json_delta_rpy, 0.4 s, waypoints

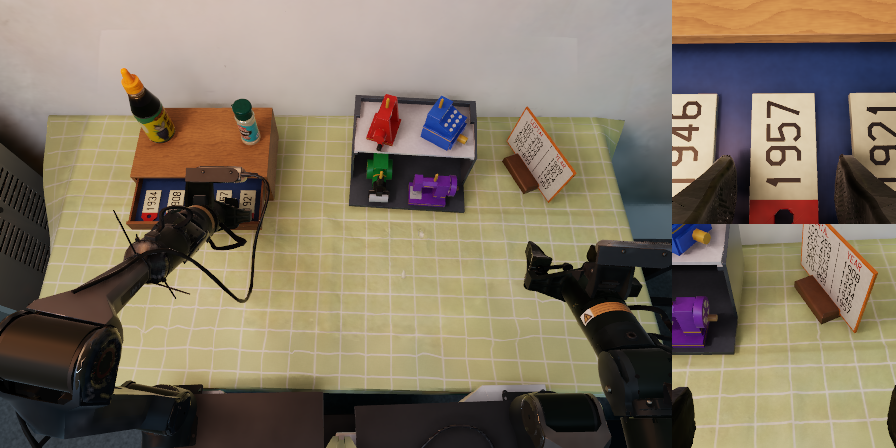R 218 -301 243, 82 -4 -57, -6 -100 -1, 83. L 358 254 93, 59 0 -81, 0 -100 0, 41. Camera -13 19 861, 40 2 -91, 2 -100 -1

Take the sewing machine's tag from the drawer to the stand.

{"right": {"position": {"x": -0.1, "y": 0.0, "z": 0.2}}, "left": {"position": {"x": 0.3, "y": 0.7, "z": -15.6}, "rotation": {"roll": -0.4, "pitch": 0.8, "yaw": 0.2}, "grip": 0.42}}
